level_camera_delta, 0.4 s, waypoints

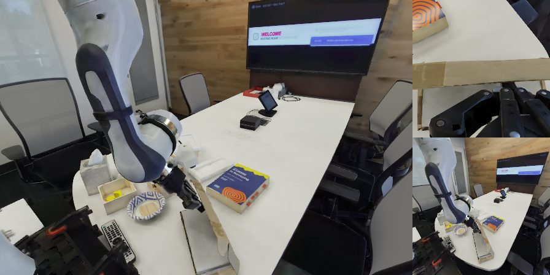R -29 458 455, 58 81 2, 23 -14 -96, 0. Camera 626, -1 44 90, 100 3 0

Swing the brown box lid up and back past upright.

R561499523500502500499
